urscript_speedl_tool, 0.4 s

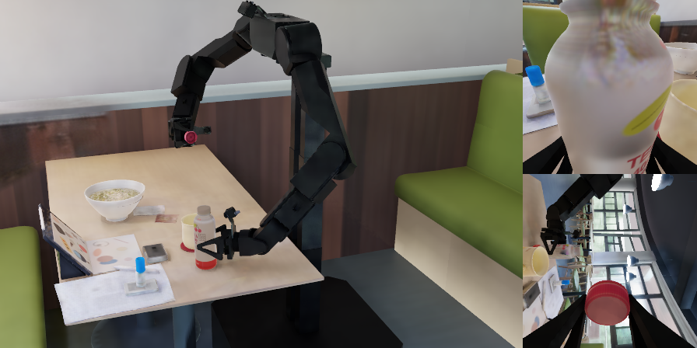R -240 600 2006, 39 -9 -92, -2 -100 9, 40. L -168 804 1624, -99 7 11, 11 0 99, 59. Base. Camera 879, 0 34 94, 100 0 0

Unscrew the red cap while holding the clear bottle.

speedl(in_tool([0.007, -0.013, 0.005, 0.00, 0.00, 0.03]), a=5) # right
rq_move(255) # right
speedl(in_tool([0.002, 0.007, 0.010, -0.01, 0.02, -0.01]), a=5) # left
rq_move(206) # left
set_base([0.000, 0.000, 0.000])
